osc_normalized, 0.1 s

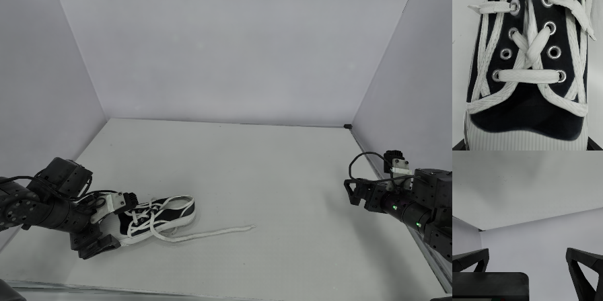R 307 -361 134, 88 12 -46, -2 98 21, 93. L 200 286 79, 31 -29 -91, -86 -49 -14, 83. Camera -89 3 594, 75 1 -66, 2 -100 1

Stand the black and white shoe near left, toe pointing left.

[0.000, 0.000, 0.000, 0.000, 0.000, 0.000, -1.00, -0.004, 0.079, -0.006, 0.010, -0.007, -0.088, 0.08]
